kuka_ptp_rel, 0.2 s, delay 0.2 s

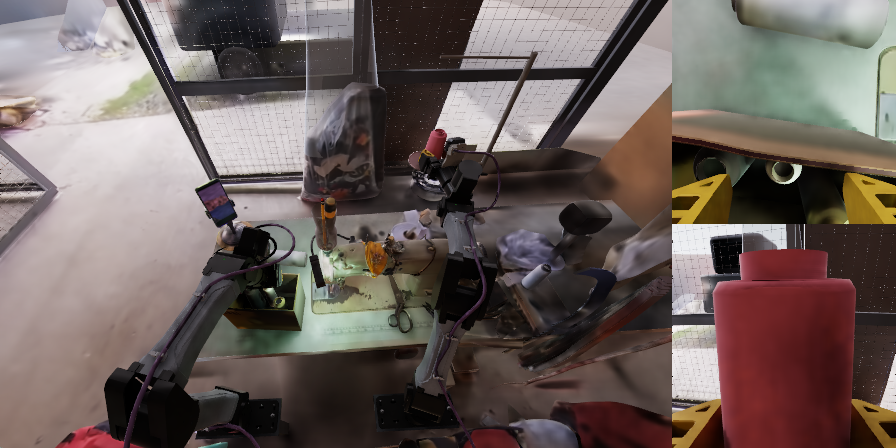R joints -18 124 109 24 -27 5, 632 -356 703, 98 16 14, 17 -99 -2, 53. L joints -14 80 70 -56 -7 -16, 316 173 515, 42 3 -91, 7 -100 0, 53. Camera -59 -34 1196, 64 -1 -77, -3 -100 -2

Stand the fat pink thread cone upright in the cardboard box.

R: PTP_REL {A1 0.13, A2 -1.36, A3 -1.59, A4 -0.09, A5 -0.04, A6 -1.07}
R: GRIP(12.5)
L: PTP_REL {A1 0.00, A2 -0.43, A3 3.75, A4 -2.75, A5 4.73, A6 -1.79}
L: GRIP(82.2)
